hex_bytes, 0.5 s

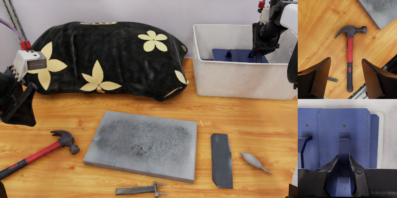R 401 442 751, 6 74 66, 100 -1 -9, 20. L -309 394 395, 45 82 35, 62 -1 -78, 66. Camera 549, -1 67 75, 100 2 0

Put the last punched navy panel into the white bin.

8147FD7F88067F8805425800800800800800800423
